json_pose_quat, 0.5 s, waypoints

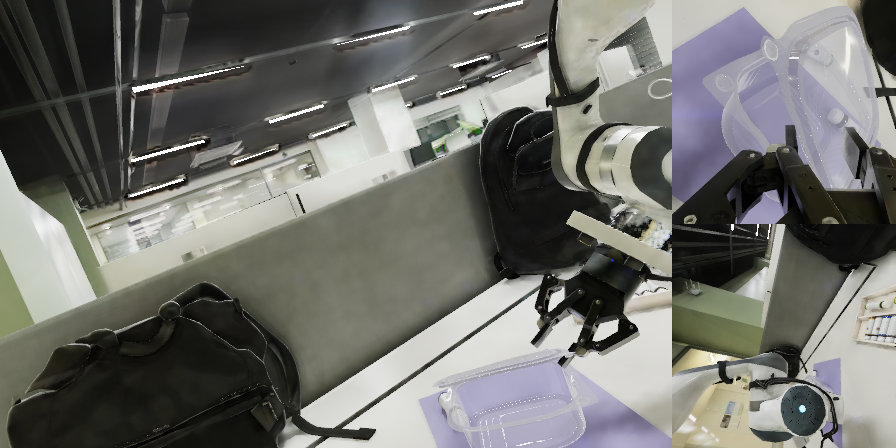R 478 116 96, 40 77 -50, 82 -5 57, 35. Camera 51 592 415, 88 -47 -6, -46 -81 -37
{"arm": {"position": [0.478, 0.116, 0.096], "rotation": [0.091, -0.536, -0.682, -0.490], "gripper": 0.035}}

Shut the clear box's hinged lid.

{"arm": {"position": [0.474, 0.115, 0.097], "rotation": [0.092, -0.536, -0.681, -0.491], "gripper": 0.036}}
